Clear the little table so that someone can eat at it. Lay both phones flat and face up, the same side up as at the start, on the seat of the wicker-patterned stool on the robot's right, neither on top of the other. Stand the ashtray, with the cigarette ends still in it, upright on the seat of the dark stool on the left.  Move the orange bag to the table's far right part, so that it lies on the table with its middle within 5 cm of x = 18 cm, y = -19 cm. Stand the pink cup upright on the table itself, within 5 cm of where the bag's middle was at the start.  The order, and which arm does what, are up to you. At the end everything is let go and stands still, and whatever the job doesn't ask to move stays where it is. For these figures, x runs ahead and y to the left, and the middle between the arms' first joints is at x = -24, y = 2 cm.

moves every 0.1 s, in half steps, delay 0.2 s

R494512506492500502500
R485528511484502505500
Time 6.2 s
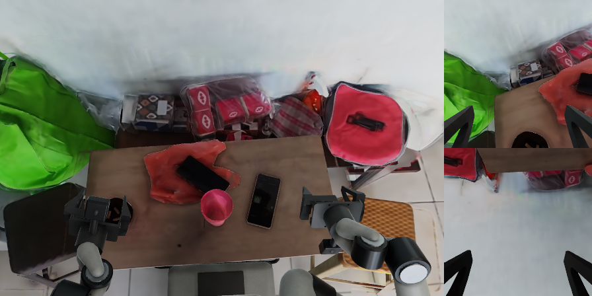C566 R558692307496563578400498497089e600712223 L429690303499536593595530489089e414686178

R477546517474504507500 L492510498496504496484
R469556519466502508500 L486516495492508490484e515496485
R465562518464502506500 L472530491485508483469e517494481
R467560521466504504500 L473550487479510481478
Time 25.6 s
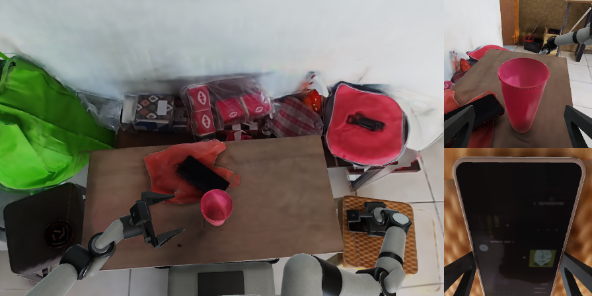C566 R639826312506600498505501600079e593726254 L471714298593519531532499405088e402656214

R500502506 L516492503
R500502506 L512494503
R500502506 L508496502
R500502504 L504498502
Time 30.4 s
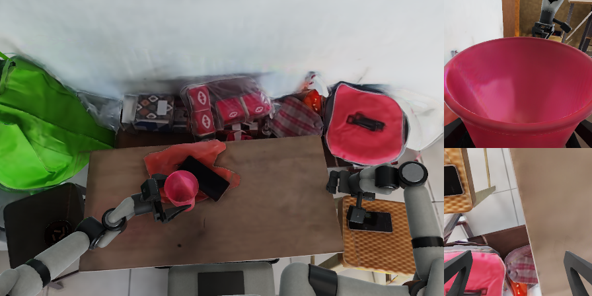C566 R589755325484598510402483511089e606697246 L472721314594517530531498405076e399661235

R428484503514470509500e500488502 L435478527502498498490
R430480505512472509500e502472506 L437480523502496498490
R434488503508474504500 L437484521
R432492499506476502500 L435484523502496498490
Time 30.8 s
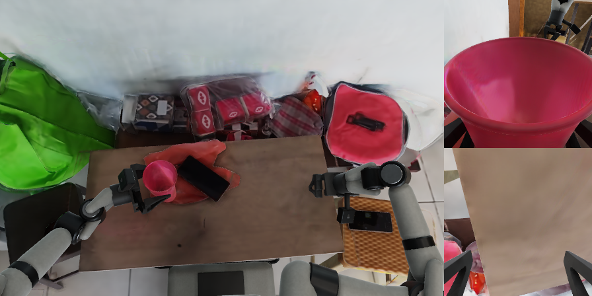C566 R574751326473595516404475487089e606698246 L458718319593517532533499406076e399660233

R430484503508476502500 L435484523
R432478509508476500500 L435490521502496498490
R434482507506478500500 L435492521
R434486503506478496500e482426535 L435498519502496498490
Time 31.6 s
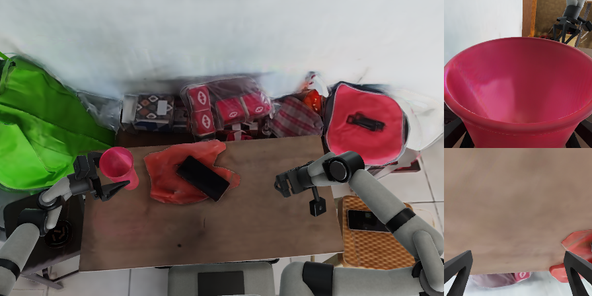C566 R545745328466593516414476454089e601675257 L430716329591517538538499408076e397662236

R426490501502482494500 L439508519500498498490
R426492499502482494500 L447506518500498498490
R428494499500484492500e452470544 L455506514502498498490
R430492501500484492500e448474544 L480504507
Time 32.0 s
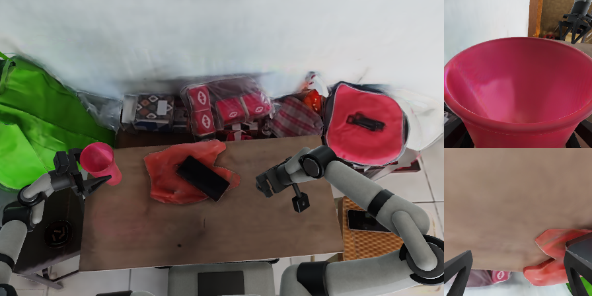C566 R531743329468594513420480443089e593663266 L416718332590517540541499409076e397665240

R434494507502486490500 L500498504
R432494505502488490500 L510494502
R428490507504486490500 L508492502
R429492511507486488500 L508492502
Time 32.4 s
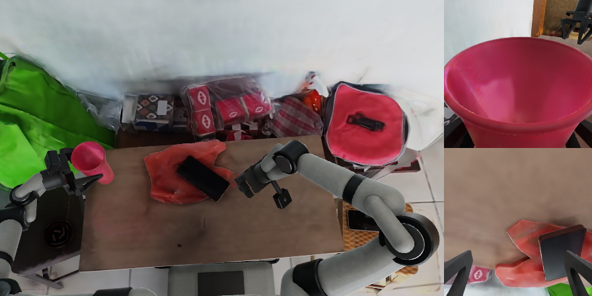C566 R516741328471595510427485434089e582657274 L411720334589518542542499409076e396668242

R427494511504486490500e442498537 L508492502
R428498509504486490500e446510538 L506492502
R434504505502490492500 L506494500
R460508498500494492500 L504498500
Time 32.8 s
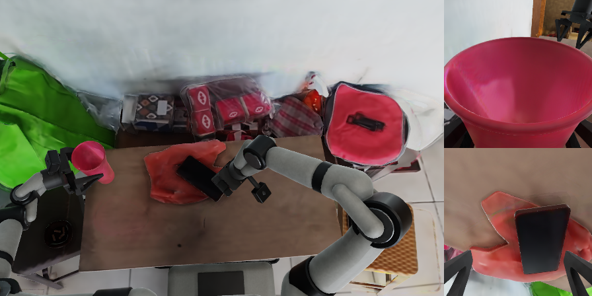C566 R501739331476596512434493425089e569652281 L411720334589517541542500409076e396668242

R462504500502494494500e477520521
R462502506504494496500e481530523
R458506504502494498500
R472512499500494496500
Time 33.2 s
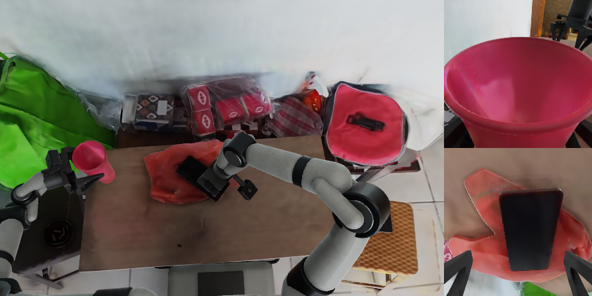C566 R492739332480597513438497422089e562654286 L412719334590516541542500409076e396668242

R476510501e493540520
R482508503502498498500e507558520
R488514503
R490514504
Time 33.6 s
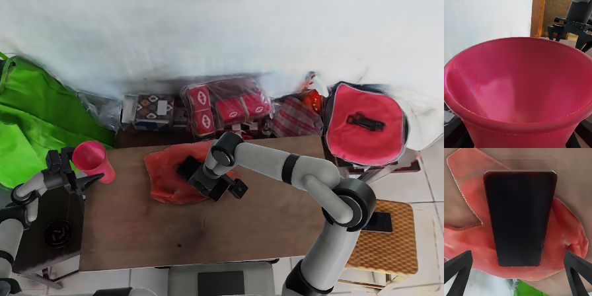C566 R486741332481597513441499419089e559660290 L412719334590516541542500409076e396668242

R488508503500498498500e509572514
R490510504e508560510
R494516502502500502500
R498508502
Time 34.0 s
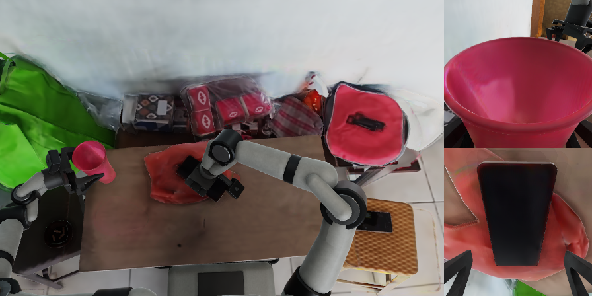C566 R484742332481597513442499419089e561672292 L412719334590516541542500409076e396668242

hold
R496496500
hold
hold
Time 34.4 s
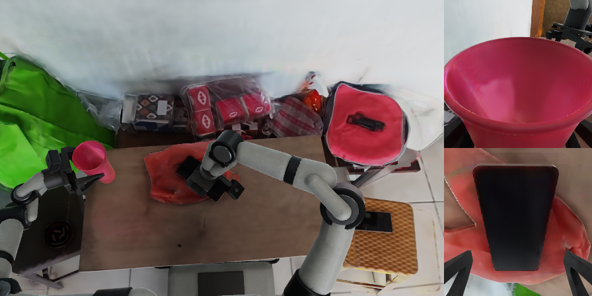C566 R484744332481597513442499419089e562675293 L412719334590516541542500409076e396668242

hold
hold
hold
R502516500504502506500
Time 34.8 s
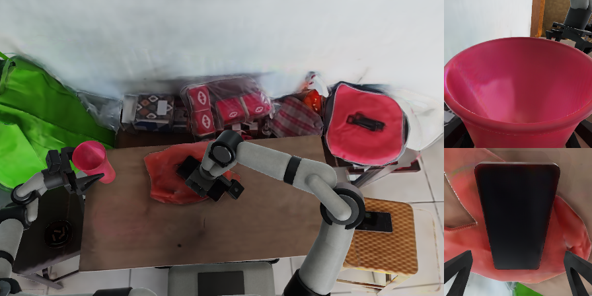C566 R484744332481597514442500419089e562676293 L412719334590516541542500409076e396668242

R506534498508504510500
R508544502504504506500e518506495
R500542508e496486504
R494524510
R490516502
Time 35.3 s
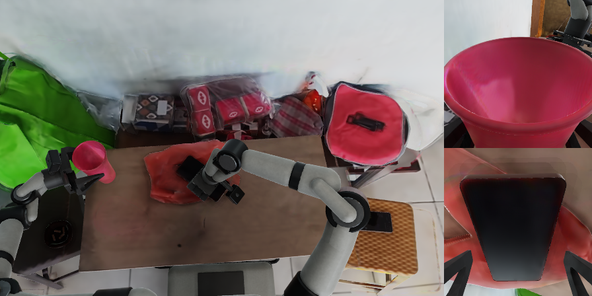C566 R484751332477596517440500420089e565678292 L412719334590516541542500409076e396668242

R496514502e486474503
R498514504e484464503
R498506500
R492500502
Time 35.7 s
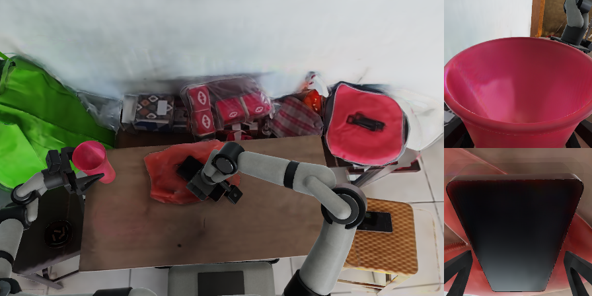C566 R483755333477596517440500420089e563676293 L412719334590516541542500409076e396668242

R496502502500500502470
R502504504500500500470e498494500
R504502502500500500483e496488500
R506502504500500500486
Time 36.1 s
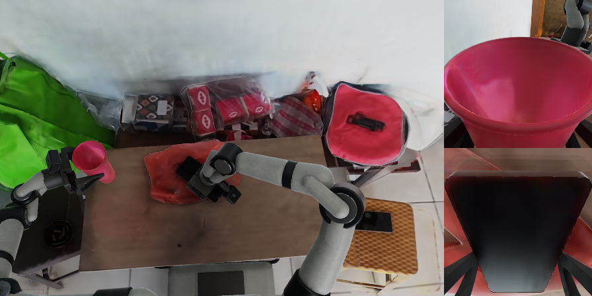C566 R482755333476595518441500419075e562676293 L412719334590516541542500409076e396668242

R506494502500500498486
R504482500500500498486
R502466502
R500456502e492448492
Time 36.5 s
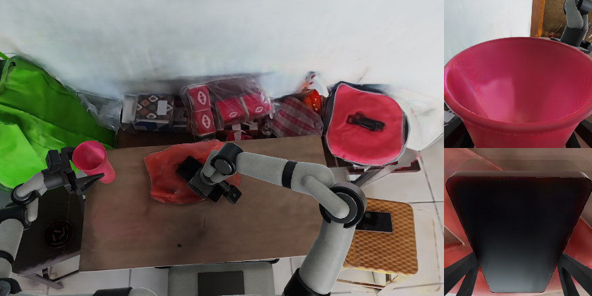C566 R482754333476595518441500419074e562674293 L412719334590516541542500409076e396668242

R496466504e492456492
R496482504
R496496500
R496496500
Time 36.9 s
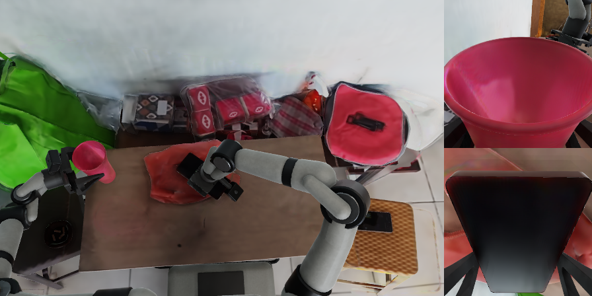C566 R483749334478596519441502419074e561668292 L412719334590516541542500409076e396668242

R496496498
R496496498
hold
hold
hold
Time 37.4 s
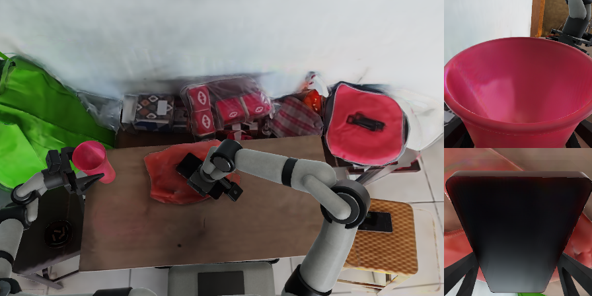C566 R483749334477596518441501419075e561668292 L412719334590516541542500409076e396668242

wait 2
R522492499500506500490
R542482496500512502490
R564482499502518500490
R574484501502522500490e558486465
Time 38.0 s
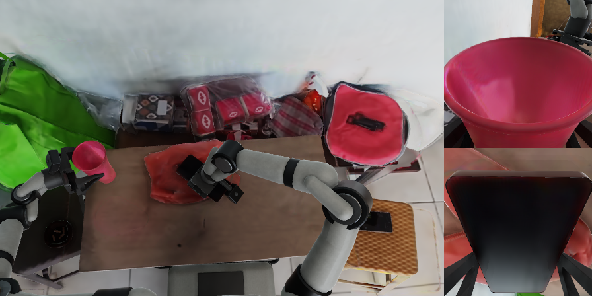C566 R484748332477596517440499420075e563667291 L412719334590516541542500409076e396668242

R576492497500522500490e556486462
R572490499504522498490
R570488501504522500490
R572492499502522500490
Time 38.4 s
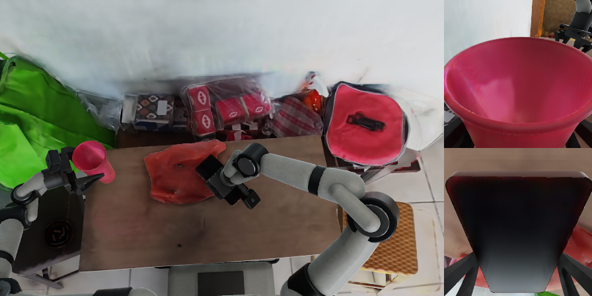C566 R499747330480596519429499430075e574666284 L412719334590516541542500409076e396668242

R576496499502522500490
R574496495502520500490
R574496493502520498490
R574496495502522498490
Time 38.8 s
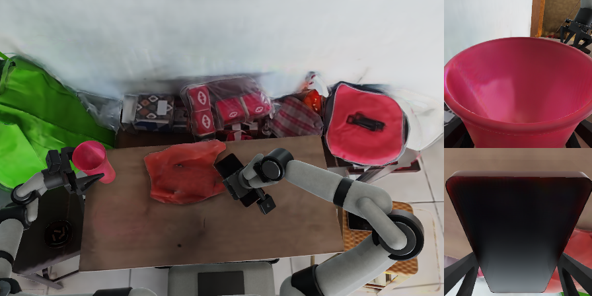C566 R513746329482596523419499441075e586669275 L412719334590516541542500409076e396668242

R574496493502522500490
R574496495502522500490
R574498493502520500490
R574498493502520498490
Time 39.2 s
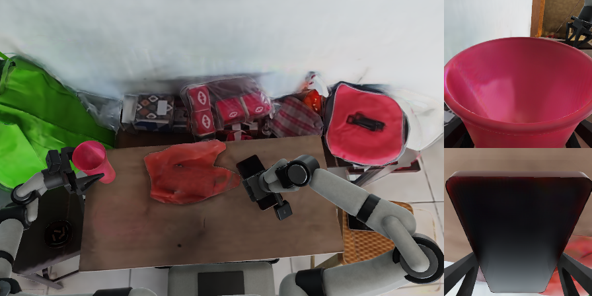C566 R528746327486596526411499454075e596675265 L412719334590516541542500409076e396668242

R574500493502522498490
R572500491502522500490
R572502491500520500490
R572502491500522500490
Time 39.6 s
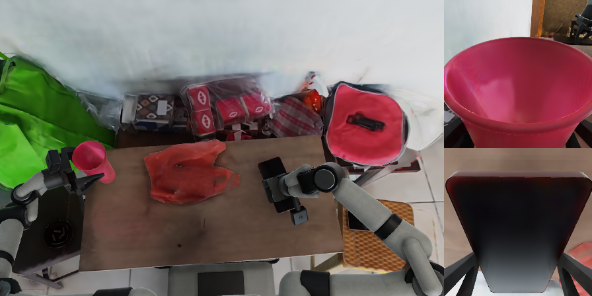C566 R543747325490596528405500468075e602685254 L412719334590516541542500409076e396668242

R574504491500524500490
R578506492502524500490
R579508490500522500490
R577504489500524500490
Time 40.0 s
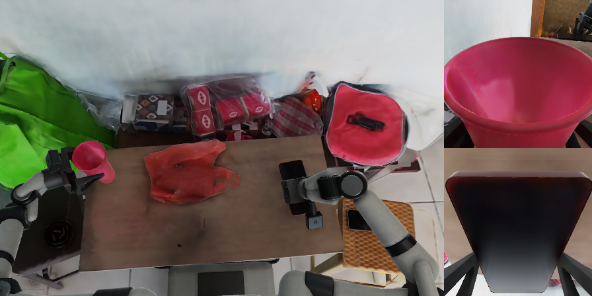C566 R557747323495596529402500482075e605696244 L412719334590516541542500409076e396668242

R576504491500524498490
R577506489500522498490
R579508488500522498490
R577510485500524500490
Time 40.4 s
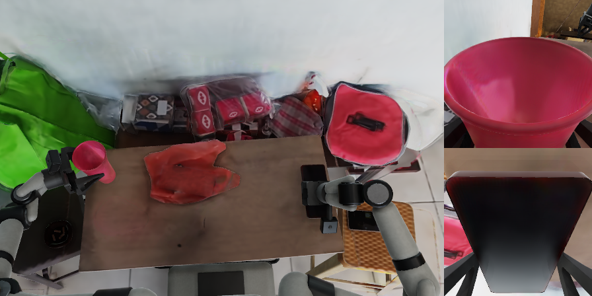C566 R571748321499596529400500497075e605705236 L412719334590516541542500409076e396668242

R577510485500524500490
R577510485500524498490
R577512483500524498490
R575514481500524498490
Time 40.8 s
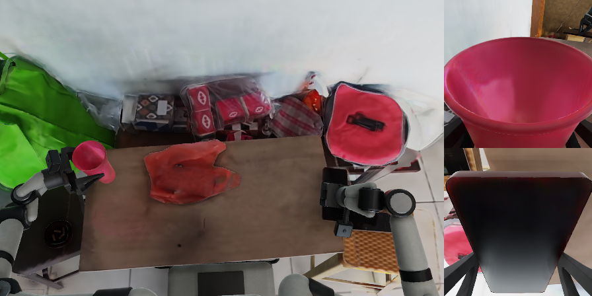C566 R586750318503596529401499514075e603711229 L412719334590516541542500409076e396668242

R577520481498526496490
R579524480498528496490e487530481
R577528477498530496490e485534479
R573530479500532496490
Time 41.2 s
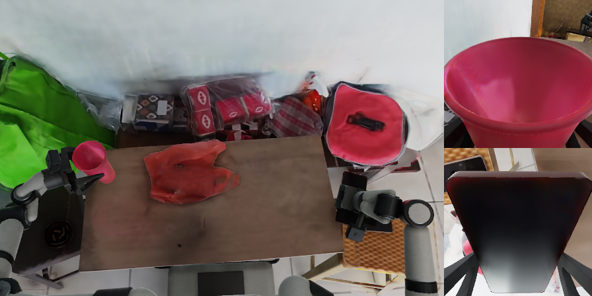C566 R599753315507596528405498530075e601715225 L412719334590516541542500409076e396668242

R569532479502532496490
R565540477500532496490
R559548473498532498490
R553550474500532500490
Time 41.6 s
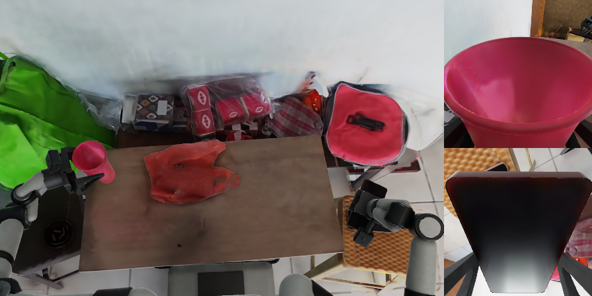C566 R612760311514596526413500549075e598721221 L412719334590516541542500409076e396668242

R547554472500534500490
R543558470498534500490
R539558472498532498490
R535562472498532498490e464546488
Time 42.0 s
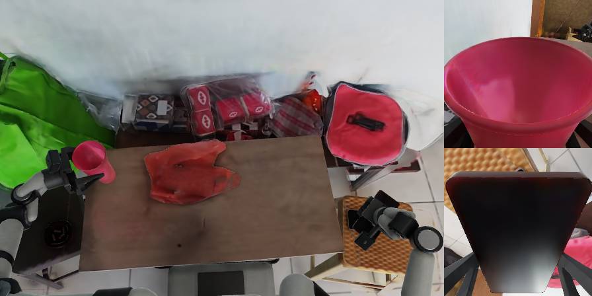C566 R621770306520596521427500568075e594727217 L412719334590516541542500409076e396668242

R529564469500532498490e460550490
R525562471500532498490
R525558473500530498490
R521560477500528498490
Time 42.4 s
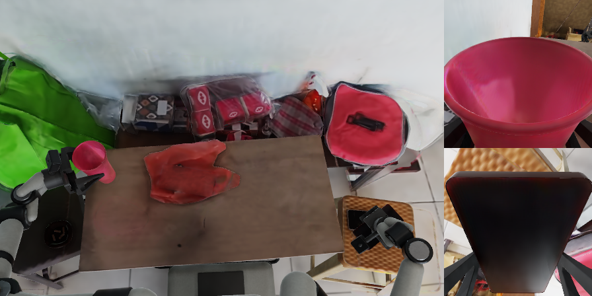C566 R627784300524596516444500583075e588735214 L412719334590516541542500409076e396668242

R521564473500528498490
R521564471498530500490e462538504
R523564471498530500490e461538510
R523564473498530498490
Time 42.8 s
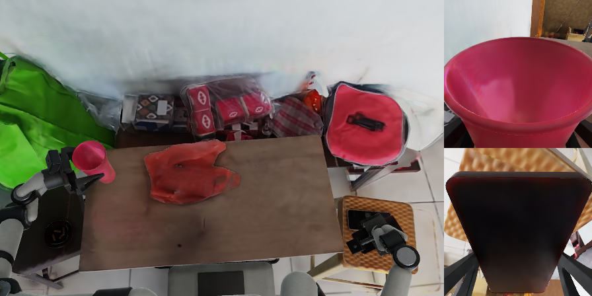C566 R631796295527596511462500592075e583740212 L412719334590516541542500409076e396668242

R523564473498528498490
R521562475500526498490
R515536485500516498490
R511534488498510500490
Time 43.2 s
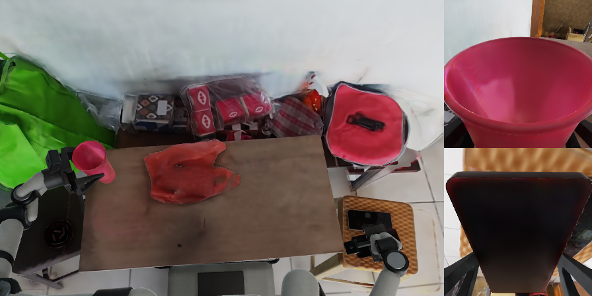C566 R634809290529596505482500598075e577745214 L412719334590516541542500409076e396668242

R512536491498510498490
R515536489498510498490
R509524488498506498490
R508520492e492508510
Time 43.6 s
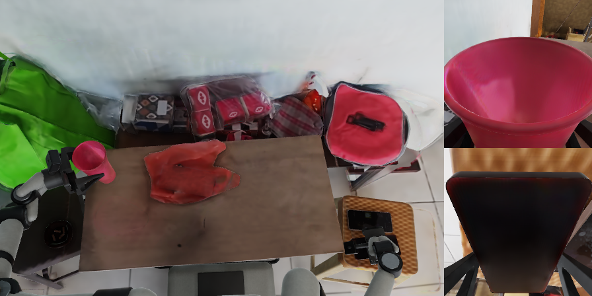C566 R636817289529596503490500600075e576747215 L412719334590516541542500409076e396668242

R506520496e494506510
R504520498
R502518496
R506514494
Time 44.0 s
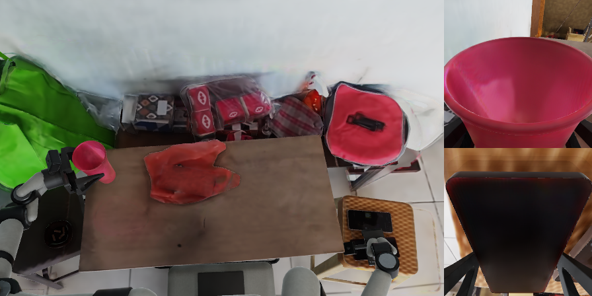C566 R636821288529596502492500600075e575748217 L412719334590516541542500409076e396668242

R506508494
R506508494
R506510496
R506514494
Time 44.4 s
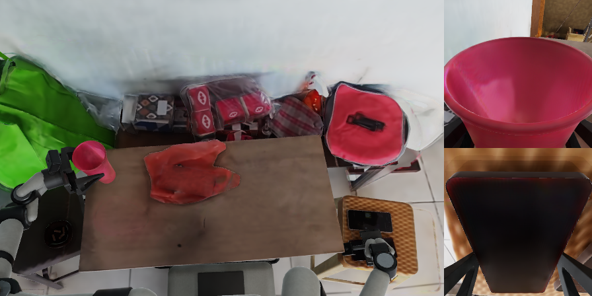C566 R636824288529596502492500600075e575748217 L412719334590516541542500409076e396668242

R506508496
R504506494
R502506490
R502506490
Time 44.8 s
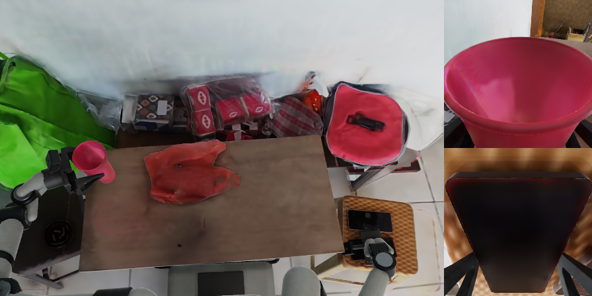C566 R636825289529596503492499600075e575748218 L412719334590516541542500409076e396668242

R502506490
R502506490
R502504492
R500504494
R500502494
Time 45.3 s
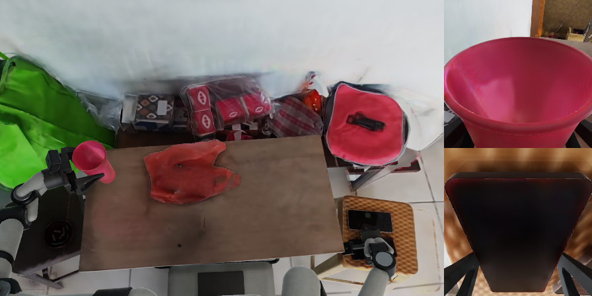C566 R637825289529596503492500600075e575749218 L412719334590516541542500409076e396668242

R500502494
R500502494
R500502496
R500502496
R500502496
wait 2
R500500498500500500516
R500500498500500500516
R500500498500500500512
R498496506
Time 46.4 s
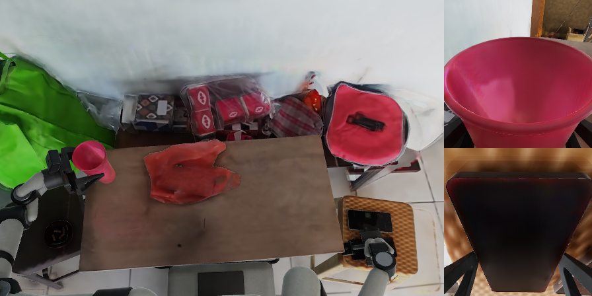C566 R637826288530595502492500600082e575748218 L412719334590516541542500409076e396668242

R494480508
R488462507
R481434521506498502500
R472418539510494506500
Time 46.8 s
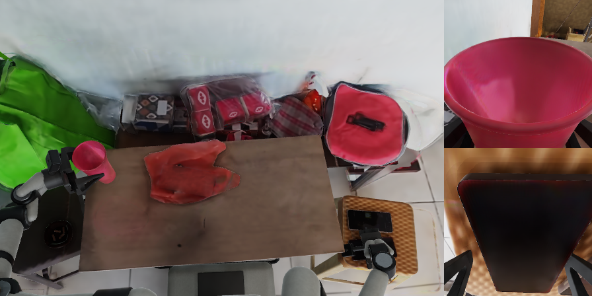C566 R637824287530595501492502600088e574748217 L412719334590516541542500409076e396668242

R467412563516486511492
R468410579517482513492
R472418579517482513491
R480416583518482511495
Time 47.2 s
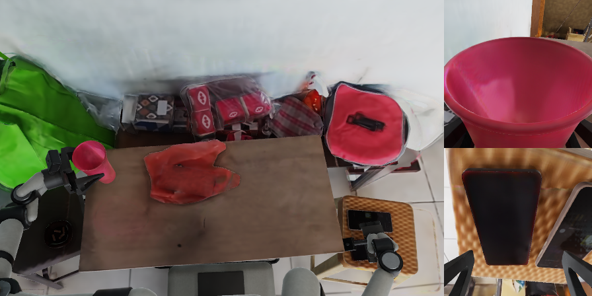C566 R631811293524597507488496599083e574748216 L412719334590516541542500409076e396668242

R483428569516484509494
R483436561514486509500
R485440555512488509494
R485438557512486509495
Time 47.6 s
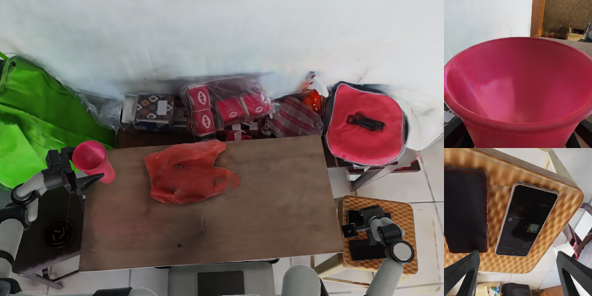C566 R627798307515597519477484596074e578746221 L412719334590516541542500409076e396668242

R483438559512486511493e539470524
R481440559512486511500e541466524
R477442557510486510494
R473440557512486511500
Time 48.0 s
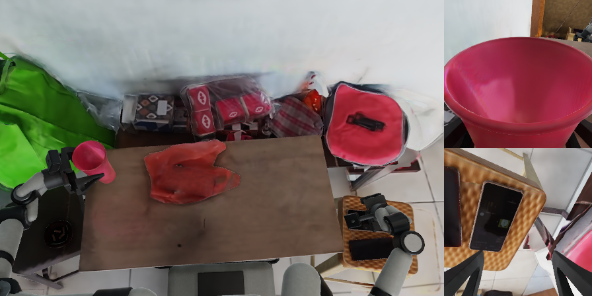C566 R624788316506596526470477593065e583742226 L412719334590516541542500409076e396668242

R469440555510486510495
R464442550508486510500e533464526
R454440552505484512494e537456524
R448436554503484512500
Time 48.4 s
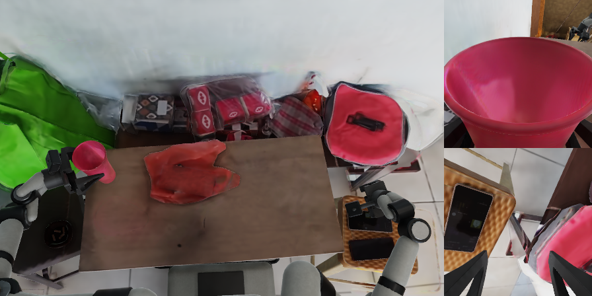C566 R618778326496595531465469589058e589737232 L412719334590516541542500409076e396668242

R436432553501486512494
R428430551501486512500
R422438545499486512500e533448522
R426446535498488508500e535440516
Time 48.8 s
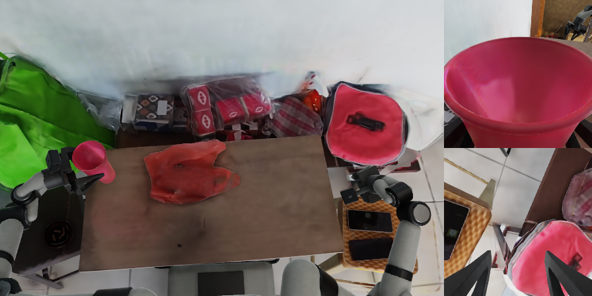C566 R608768335484594530460466585051e594730237 L412719334590516541542500409076e396668242

R439452527498490504500
R431462521498492508500
R427464519496494508500
R425460519496492508500e523444521
